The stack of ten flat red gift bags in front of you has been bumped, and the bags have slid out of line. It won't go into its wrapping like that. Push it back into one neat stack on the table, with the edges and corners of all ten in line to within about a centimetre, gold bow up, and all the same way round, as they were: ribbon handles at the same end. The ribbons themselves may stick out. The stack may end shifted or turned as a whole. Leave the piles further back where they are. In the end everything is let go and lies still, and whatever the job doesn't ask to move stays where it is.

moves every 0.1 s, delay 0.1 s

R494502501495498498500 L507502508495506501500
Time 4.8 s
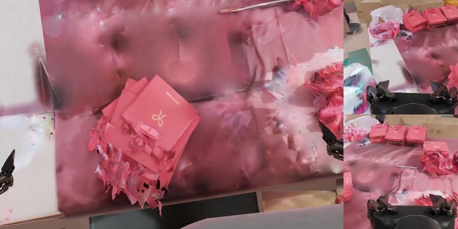C576 R583720305471560575593499537090e614651160 L418718289512559580599502483089e432677146

R488505501490495496500 L514503516490513502500
R480501505491493495500 L518502523490516504500e398459541
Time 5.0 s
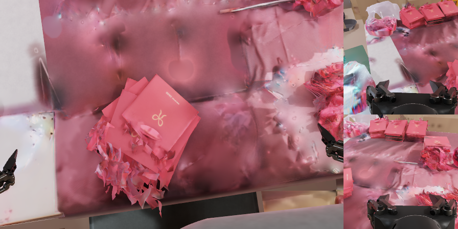C576 R582722304471565570592500538090e617651162 L420719291517563576597501478089e424676149

R478502506492493495500e543491540 L518507523490516505500
R475503504492492496500e545487546 L520514519489517505500
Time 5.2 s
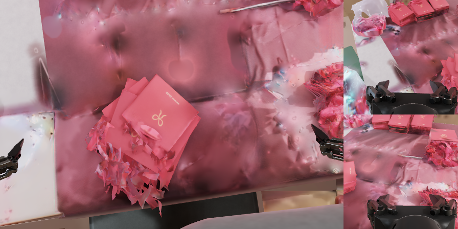C576 R579723305471571565591499541090e623651168 L423719297523568569594502467089e403668158

R475508500490491495500 L517514520490516505500e434450572
R476507501491492495500 L516514520490516505500e447451576
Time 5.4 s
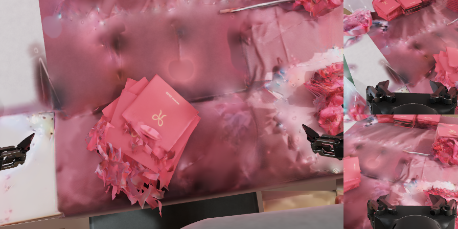C576 R575725305471576558589499545090e631649178 L428721301529574561589501455089e386656172

R474505502492492495500e544466570 L515515519491516506500
R473509497492491494500e538464575 L513515520493516507500
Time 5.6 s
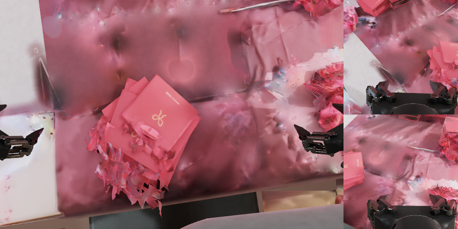C576 R571726305472580553588500548090e639646189 L432724305534579551583500445089e376646188

R472511495492490494500 L513516520493517507500
R472511494492491495500 L511517519493516507500
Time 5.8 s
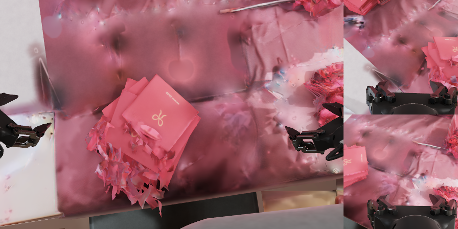C576 R566728305473584546585499552090e646639204 L436726309536583543576501435089e370635205

R474510496493492495500 L510518518494516507500
R474511495494492495500 L511520516494516507500
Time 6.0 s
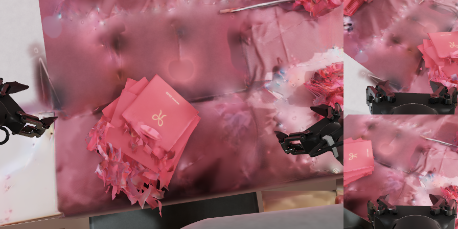C576 R561730303473588540583499556090e649636217 L439729313537586535567501426089e370622223

R474512495494492496500 L511519517495517507500
R474513494494492496488 L511518517496517506489
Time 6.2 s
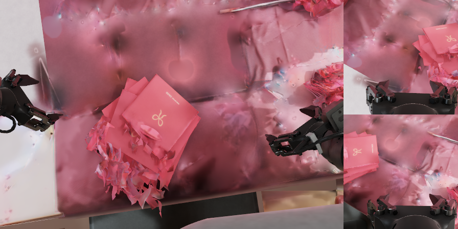C576 R557733302475590535580499560090e649634230 L441733317537589526557500418089e373616238

R475513495495492495488 L510519516496517506489
R473514493495492495480 L510520516497517506480e531490553
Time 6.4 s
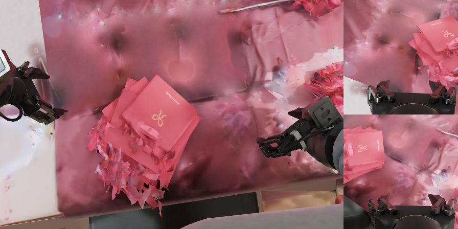C576 R552735301476592531578499563084e648632243 L444737320536591519546500411083e378612251

R473515492495492496486 L511519516498517506486e532494549
R473516491495491496480 L509520513498517507480
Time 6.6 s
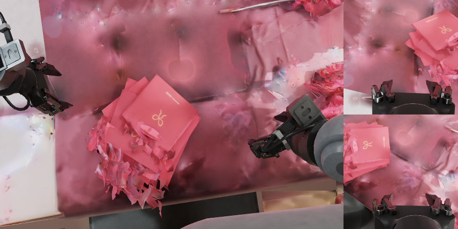C576 R547738299478594526575499566072e644631257 L447741323535593512534500406072e384611262

R474517492496492496486 L509521513498517506486
R474518491497493497480 L510521513499518505480
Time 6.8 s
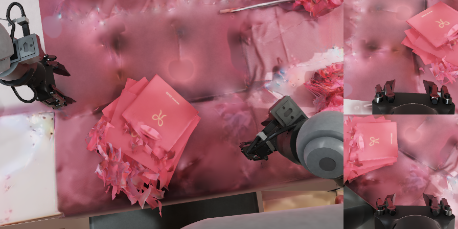C576 R543741298479595522572500570061e639630268 L449745325532595506522499402060e391611270

R474519490496493497486e462493557 L509521512499518505486
R474520489496492497480e457492555 L509521510499518504480
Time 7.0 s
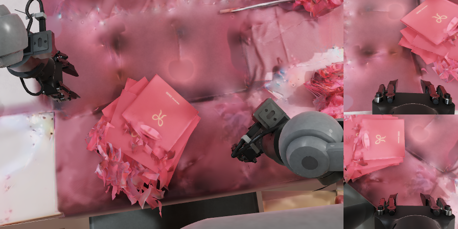C576 R538745296480596519569500572049e633630278 L451749327529596501508499400048e397612277

R476520492498491496486 L509521510500518504486
R477522491498493497479 L508521508500518504480
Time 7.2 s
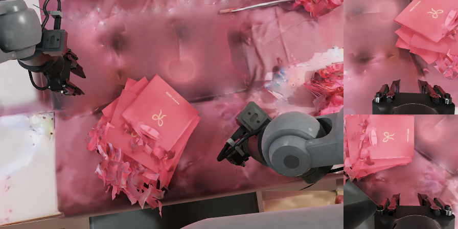C576 R533749294481597516565500576038e625629288 L454753329526597497494498400037e403614283

R476524490498493498485 L508522506500518504486
R479525491498494498481e462509530 L505521504501517503481
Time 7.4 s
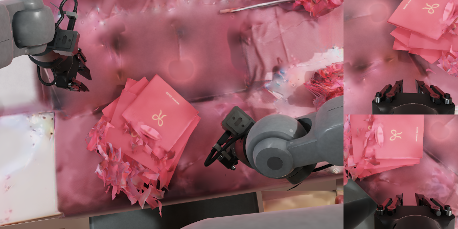C576 R528753292482597514562500578026e617631295 L456757331523597494481498402025e408617288

R483523493498495499487e466507525 L504518502500515502487e514514510
R489519494499495498492 L502514501500511502493
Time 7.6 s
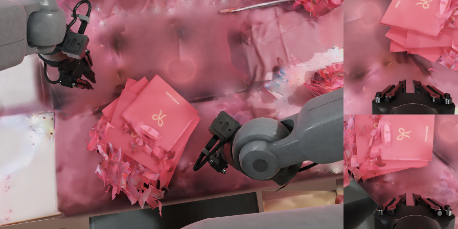C576 R524758291482598512559501580014e611633300 L457761331520598491469498405013e412619291

R494511497500497499500 L503507502500505501500
R495509497500498500500 L502505501500505500500
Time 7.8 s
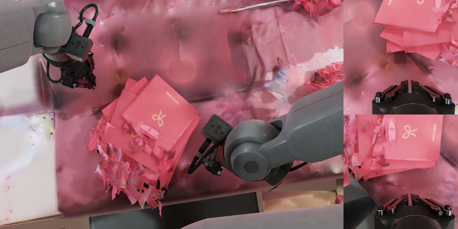C576 R523761290483598511557500582009e606634303 L457764331518598490463497407008e414621292

R497511499500498500500 L501507500500506500500
R497511499e488501507 L501508499500506501500
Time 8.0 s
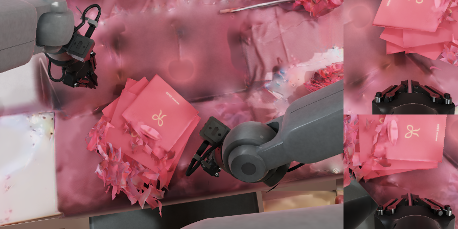C576 R522763290483598511556500583009e605635304 L458765332518598489459498409008e415622293

R498509499499498499500e488500507 L501506499500505501500
R498507500 L501504500500504501500
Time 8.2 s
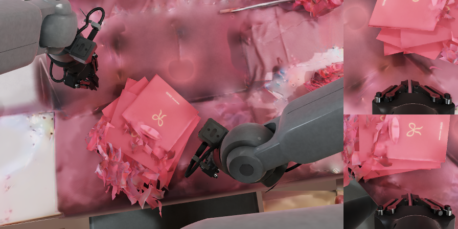C576 R521765289483598510555501583009e603636305 L458766331517598489455497411008e416623294

R498506501 L500504500500503501500
R498506499 L500505500500503500500
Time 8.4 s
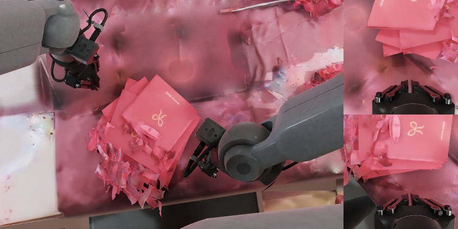C576 R521766289484598510554500584009e601636305 L459767331516598488453497412008e417623294

R498506499500498500500 L500505499500504500500
R498506499 L500504500500503501500
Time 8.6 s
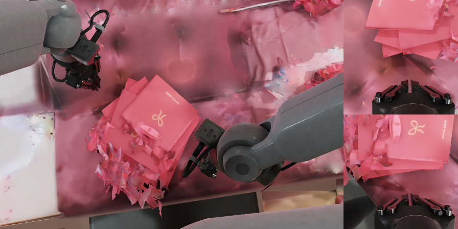C576 R521767289483598510554501584009e601637306 L459768331516598488451497413008e418624295

R499504499 L500502500
R499502499e494497503
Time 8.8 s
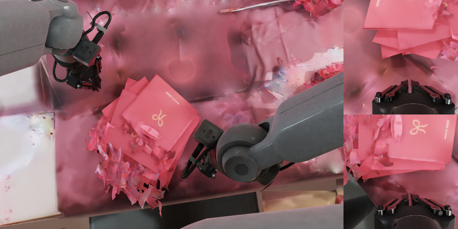C576 R520768289483598510553501585009e600637306 L459768331515598488449497414008e419624295

Re495496503
hold
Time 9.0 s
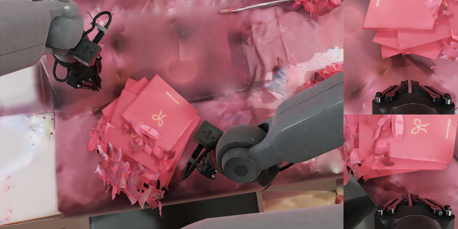C576 R520769289483598510553501585009e599637306 L459768331515598488449497414008e419624295

hold
hold
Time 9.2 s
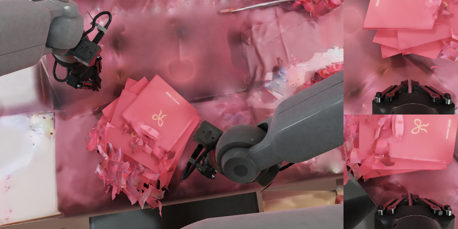C576 R520769289483598510553501585009e599637307 L459768331515598488449497414008e419624295

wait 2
R500503501 L500504500
R500506500 L500506500
R500507500 L501507500
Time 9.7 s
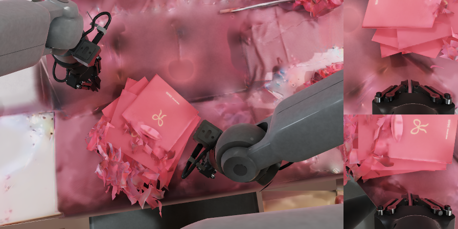C576 R520769289483598510553500585009e598637307 L459769331515598488449497414008e419625295

R500504499 L501504501
R501503498 L501503500
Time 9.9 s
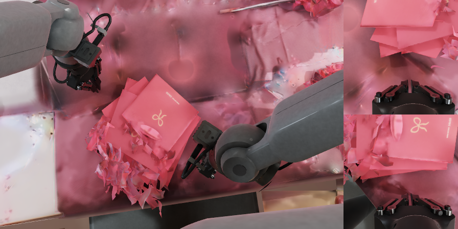C576 R520770289484598510553500585009e598637307 L459770331515598487449497414008e419626295

R502504497 L501504500
R502505496 L501505500e496507499
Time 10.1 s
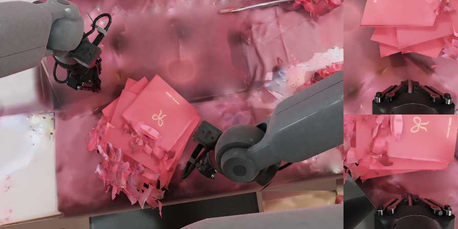C576 R520771289483598510553500585009e598638307 L459771331515598487449497414008e419626295

R503506495 L501506500e496508498
R503505495 L501506498
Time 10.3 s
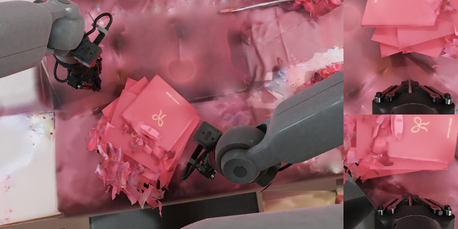C576 R520771289483598510553500585008e598638307 L459771332515598488449497414007e419627295

R505505495 L500505498
R504504495 L500504498
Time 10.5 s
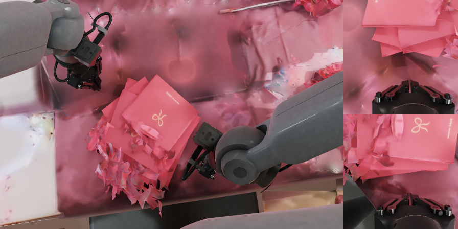C576 R520771289483598511553500585008e598638307 L459771332515598488449497414006e418627295

R504504495 L500504497
R504504495 L500504497
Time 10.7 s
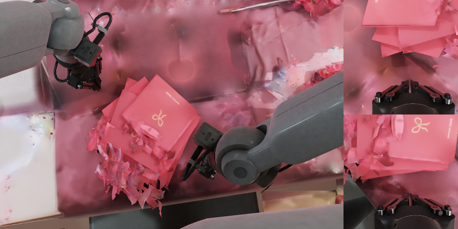C576 R520771289483598511553500585008e598638307 L459771332515598488449497414006e418627295

R504504495 L500504497
R504504495 L500504497
R504504495 L500504497
R502498497 L503498496
R499492499 L505493494
R486493509 L515493488
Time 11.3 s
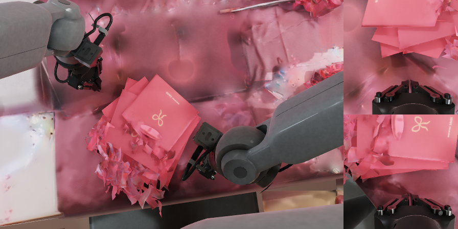C576 R520770289484598510553500585008e598638307 L459770331515598488449497414007e418627295

R473496521 L524496486
R479499516 L520499489
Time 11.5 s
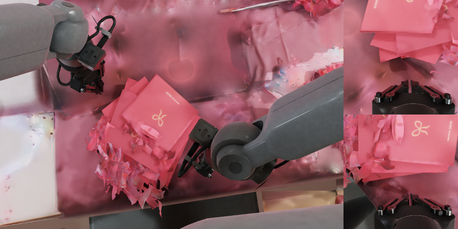C576 R517769291484598509553501585008e596637308 L462769329514598488450496414007e419626295

R484500510 L516499491
R484501508 L514500492e498504499
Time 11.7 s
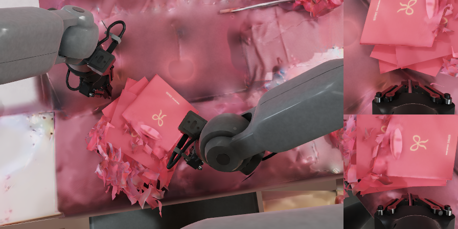C576 R513769294484598510553500585008e593637309 L466769327514598487449496414007e420626296

R480500511 L517500491e498505499
R480500510e480497507 L514500492
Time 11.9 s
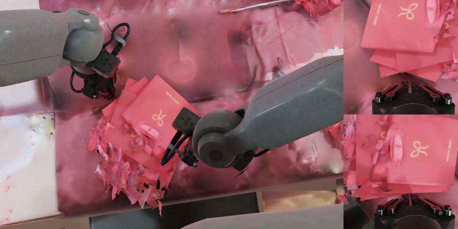C576 R510769296484598510553500585008e590638310 L468769325514598488449497414007e419626296

R482499508e480495507 L511499493
R483498509501497501500 L512498492
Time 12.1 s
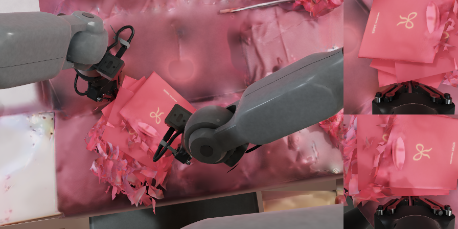C576 R507769297484598509553501585008e587637311 L470770324514598488449497414007e419627296

R487498507501498501512 L513498492500501498512
R491499506501499501512 L513497492499501498512
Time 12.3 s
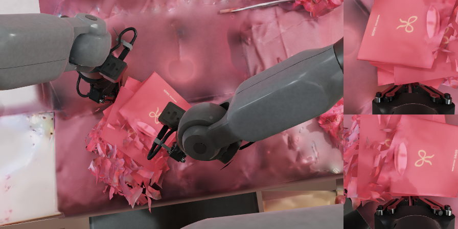C576 R504769298484598509552501585009e584637312 L471770323514598488449497414009e420627296

R494499503501500501519 L511497493499501499519
R495499504501500501514e493494502 L511498493500500499513e497503499
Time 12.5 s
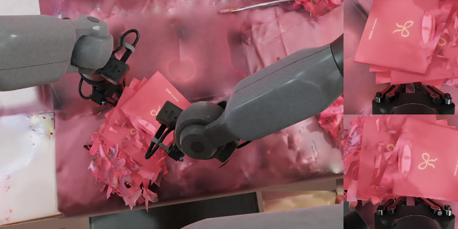C576 R504769298484598508551501586019e583636312 L472769322514598488449497414020e420627296

R496499504501500501520e492493502 L511498492500500498519e495504498
R497498506502500500514 L510499490499501498513
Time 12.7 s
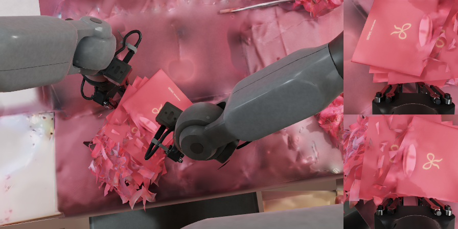C576 R503770297483598508551502586030e582636313 L473769322514598489449497414031e419627295

R498499507502500500520 L509500491499501499519
R497499506502500501514 L509501492499501499513
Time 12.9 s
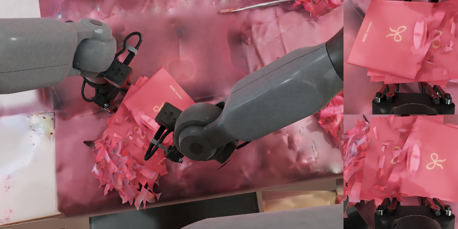C576 R503770297484598508551501586041e581635313 L474769321514598489449497414042e419627295

R497500506502500501520 L508501493499501499519
R498500506501500501514 L508501493499501498513
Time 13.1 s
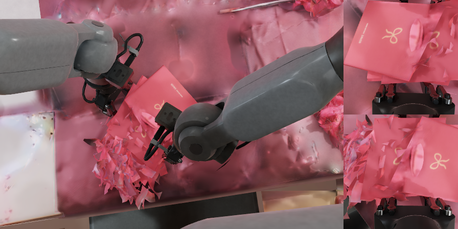C576 R503770297483598509551501586052e581635313 L474769320514598488449497414052e419628295

R499501505501500500520 L507502493499500498519e496506499
R498502504501501500514 L505502494499500499513
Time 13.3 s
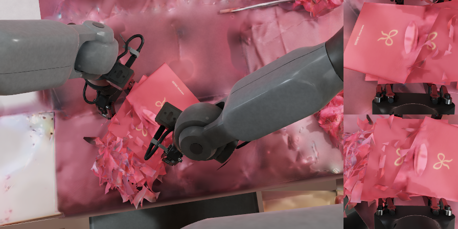C576 R503770298483598509551501586063e581635313 L475770320515598488449497414063e419628295

R498501503501500501520 L505501494499501499519
R497500500500500501513 L505500495499501499513
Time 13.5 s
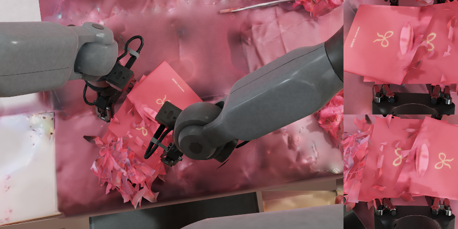C576 R503770299483598509551500586074e581636313 L475770320515598488449497414074e418629295

R499500500500500500508 L505499496499500499508
L504499496
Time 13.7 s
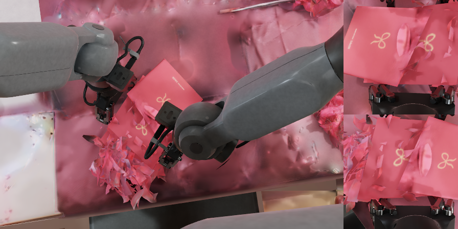C576 R503770299483598509551501586084e581636313 L475770319515598488449497414083e418629295

L504499497
L504499497
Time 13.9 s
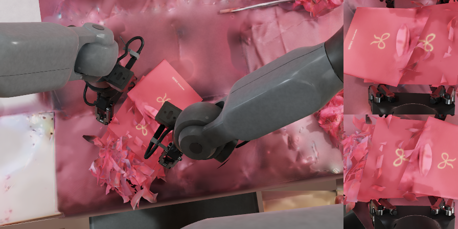C576 R503771298483598509551501586085e580636313 L475770319515598488449497414084e418629295

L504499497
L503499498
R498499501 L503499498
R498499501 L503500498
R501499499498497497500 L500499500502504503500
R504499498496494494500 L497499502504507506500
R505498498496493493500 L495498503506508507500
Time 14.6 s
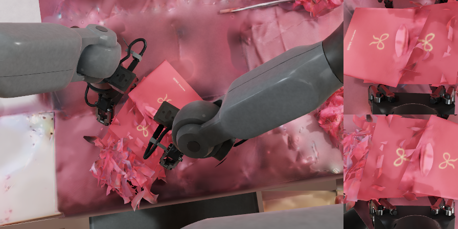C576 R504771297486599506549501587085e579635313 L475770319512599489447497416084e419628296

R504497498497493492500 L493498503506507507500
R500497495498496495500e477486504 L493497497503504505500
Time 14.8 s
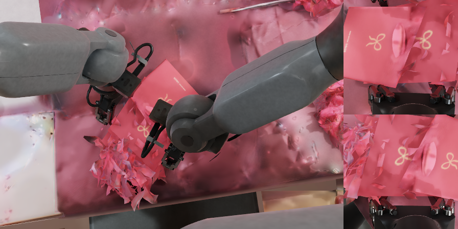C576 R506770297492600503545501589085e576633314 L474770319506599492442497418084e422627297

R494497494e482488503 L493497494e490500496
R497497497 L495498495e488503495
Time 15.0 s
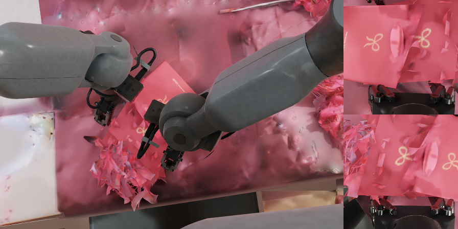C576 R505770296494600501543501590085e572631314 L472769319503600494441497420084e422626297

R497498495 L497499494
R497498495 L498498495
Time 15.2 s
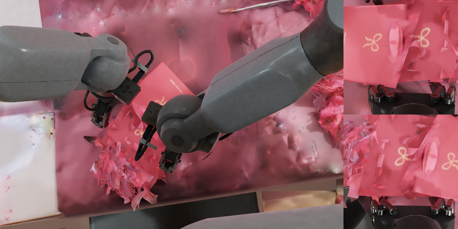C576 R504769295494600502543501590085e571630315 L471769317503600494441497420084e420626296

R496498495 L497498495
R496498495 L497498496
